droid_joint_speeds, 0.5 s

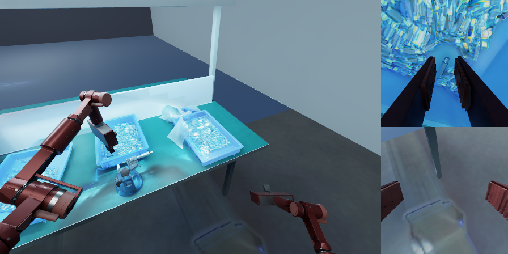R joints 117 -78 -88 -77 17 51 -7, 632 -379 -182, 66 3 -75, 1 -100 -2, 92. L joints 7 87 -64 -36 -27 103 28, 733 406 46, 3 -1 -100, -65 -76 -1, 20. Base. Camera 138 -1 644, 79 0 -61, 0 -100 0

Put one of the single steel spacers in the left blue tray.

[0.00, 0.00, 0.00, 0.00, 0.00, 0.00, 0.00, 0.00, -0.01, 0.03, 0.02, 0.13, 0.00, -0.08, 0.04, 0.81, 0.000, 0.000, -0.002]
